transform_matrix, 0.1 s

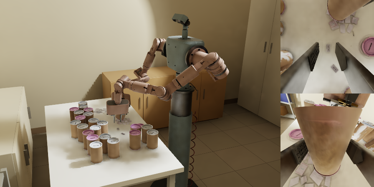R 446 -97 87, 22 90 -37, 96 -15 23, 70. L 507 2 72, -6 -40 -91, -99 16 0, 37. Camera 935 1683 905, -32 -88 -34, -94 34 0
right matrix: -0.150 0.963 0.224 0.446 0.408 -0.146 0.901 -0.097 0.901 0.226 -0.371 0.087; gripper: 0.070
left matrix: -0.145 -0.988 -0.061 0.507 -0.903 0.157 -0.400 0.002 0.405 -0.003 -0.914 0.072; gripper: 0.037

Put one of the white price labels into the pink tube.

right matrix: -0.146 0.964 0.223 0.445 0.411 -0.146 0.900 -0.098 0.900 0.223 -0.375 0.083; gripper: 0.060
left matrix: -0.172 -0.982 -0.084 0.505 -0.898 0.191 -0.396 0.002 0.404 0.007 -0.915 0.035; gripper: 0.035
